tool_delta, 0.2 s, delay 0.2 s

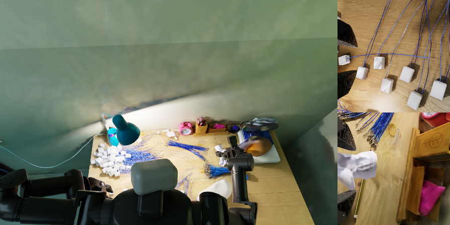R 411 1329 576, -17 82 54, 95 0 31, 70. L -296 1271 257, 32 95 -1, -29 10 95, 41. Camera 1388, 2 83 56, 100 -3 0

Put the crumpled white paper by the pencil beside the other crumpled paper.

R481499486501500499459 L500500500500500500501
